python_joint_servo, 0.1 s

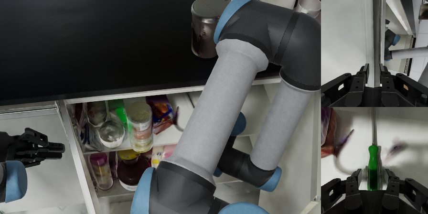R joints -224 -15 123 -222 -68 -39, 501 -383 -364, 53 0 -85, 0 -100 0, 44. L joints -187 -66 145 -176 -151 -12, 346 87 -37, -5 -88 -48, 4 -48 88, 20. Camera -114 -32 696, 56 -17 -81, -29 -96 0
right.servo_j([-3.908, -0.269, 2.148, -3.873, -1.191, -0.684])
right.gripper.move(0.044)
left.servo_j([-3.266, -1.159, 2.538, -3.079, -2.643, -0.210])
left.gripper.move(0.020)

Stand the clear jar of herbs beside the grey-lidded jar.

right.servo_j([-3.917, -0.290, 2.176, -3.878, -1.187, -0.693])
right.gripper.move(0.060)
left.gripper.move(0.019)
